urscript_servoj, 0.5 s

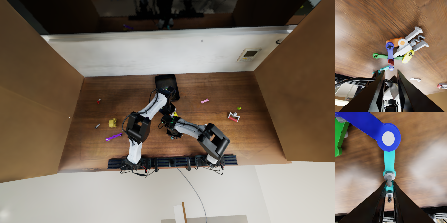R joints 49 106 60 -46 -4 67, 189 -14 20, -9 1 -100, -29 -96 2, 14. L joints -31 123 101 -73 14 -69, 320 11 93, -20 -16 -97, 63 -78 0, 25. Camera 28 26 910, 37 0 -93, -4 -100 -1
servoj([0.8492, 1.8527, 1.0412, -0.8113, -0.0658, 1.1635]) # right
rq_move(218) # right
servoj([-0.5401, 2.1424, 1.7705, -1.2692, 0.2412, -1.2003]) # left
rq_move(190) # left

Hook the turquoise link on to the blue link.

servoj([0.8544, 1.8502, 1.0318, -0.8333, -0.0670, 1.2089]) # right
rq_move(255) # right
servoj([-0.5457, 2.1403, 1.7717, -1.2696, 0.2415, -1.2055]) # left
rq_move(189) # left
